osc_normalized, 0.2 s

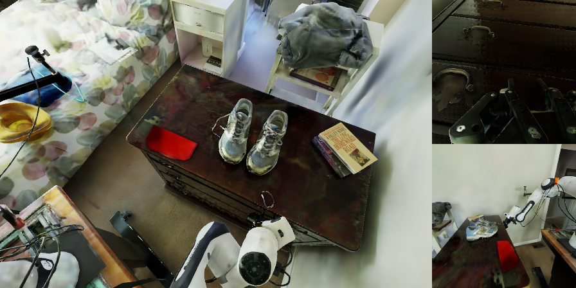R 591 -384 -98, 55 2 -84, -29 94 -17, 36. Camera 378 -298 709, 35 30 -89, 66 -75 1

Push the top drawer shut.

[0.000, -0.003, 0.000, 0.000, 0.000, 0.000, 0.20]
